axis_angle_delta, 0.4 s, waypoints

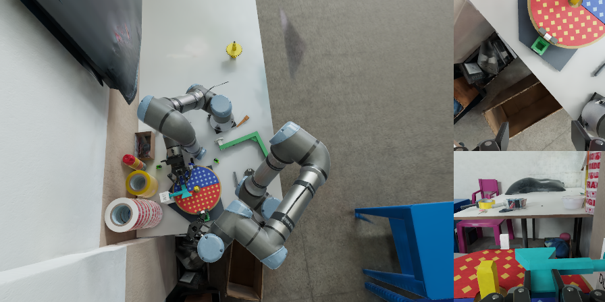R 362 6 132, 15 97 -21, 99 -16 -1, 25. L 296 299 391, 0 -1 -100, -87 -50 1, 66. Camera 219 244 1429, -11 -24 -96, -91 42 0

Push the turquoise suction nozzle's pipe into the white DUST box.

right position: 1.2 -0.2 0.1; rotation: 0.40 -0.11 -0.91 0.1; gripper: 0.0
left position: 0.0 0.0 0.0; gripper: 6.6
